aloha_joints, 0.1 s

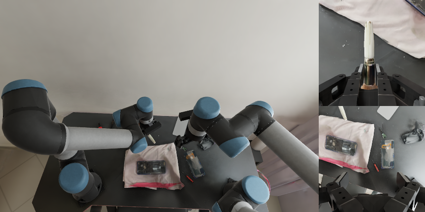R joints -204 -117 116 -89 -89 19, 149 -104 312, 0 2 -100, 34 -94 -2, 85. L joints -194 -88 130 -133 -90 80, 312 110 78, 0 1 -100, -62 78 1, 18. Camera -177 32 1065, 57 1 -82, 5 -100 2
[-3.388, -1.529, 2.277, -2.315, -1.569, 1.396, 0.22, -3.555, -2.044, 2.016, -1.558, -1.554, 0.327, 1.00]

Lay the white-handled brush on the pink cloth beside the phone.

[-3.426, -1.581, 2.329, -2.314, -1.569, 1.407, 0.00, -3.555, -2.044, 2.016, -1.558, -1.554, 0.327, 1.00]
